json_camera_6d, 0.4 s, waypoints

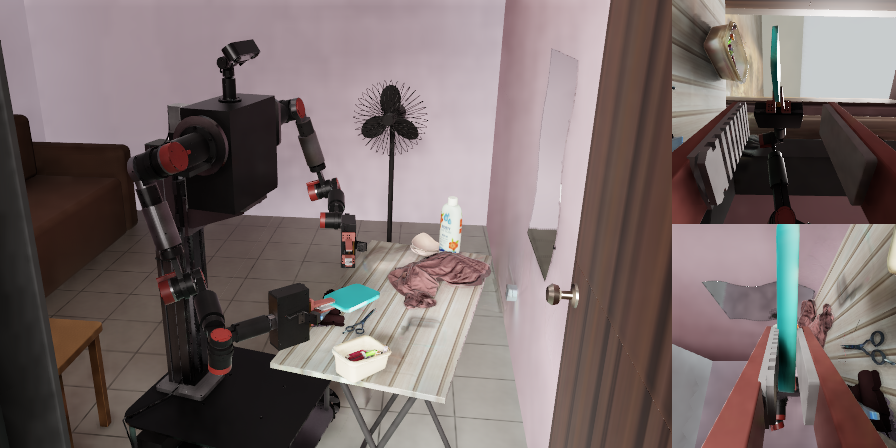R -18 199 1590, 82 -19 54, -1 94 34, 9. L 37 92 1835, 0 35 -94, 1 -94 -35, 40. Camera 888, 0 -94 -34
{"right": {"position": [-0.018, 0.199, 1.590], "rotation": [0.574, 0.284, -0.768, -0.008, 0.940, 0.341], "gripper": 0.009}, "left": {"position": [0.037, 0.092, 1.835], "rotation": [1.000, 0.010, 0.008, 0.013, -0.937, -0.350], "gripper": 0.040}}

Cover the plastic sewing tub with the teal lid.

{"right": {"position": [-0.010, 0.262, 1.527], "rotation": [0.483, 0.305, -0.821, -0.045, 0.945, 0.325], "gripper": 0.000}, "left": {"position": [0.044, 0.062, 1.927], "rotation": [1.000, 0.007, 0.012, 0.010, -0.934, -0.357], "gripper": 0.040}}
